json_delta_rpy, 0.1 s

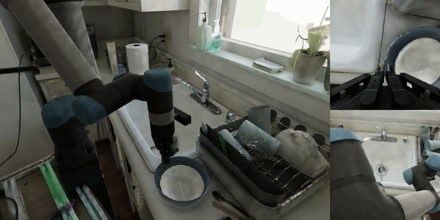R 278 -238 80, 2 -11 -99, 14 -98 11, 4. Camera 82 -623 555, 38 75 -54, 89 -46 -1

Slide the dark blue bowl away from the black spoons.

{"arm": {"position": {"x": -0.2, "y": -0.3, "z": 0.2}, "rotation": {"roll": 0.0, "pitch": 0.1, "yaw": 0.0}, "grip": 0.28}}
